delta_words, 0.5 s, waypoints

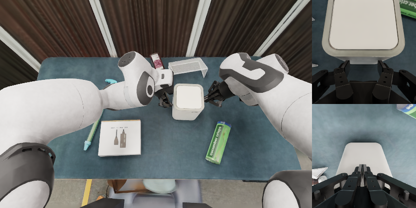R 228 724 329, -48 88 2, -5 0 -100, 2. L 57 728 335, 48 88 -3, -5 -1 -100, 54. Camera 864, -1 92 39, 100 1 0

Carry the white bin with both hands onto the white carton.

R left 5 up 42 tipaway 0 close 2 L right 6 up 41 tipaway 0 open 1
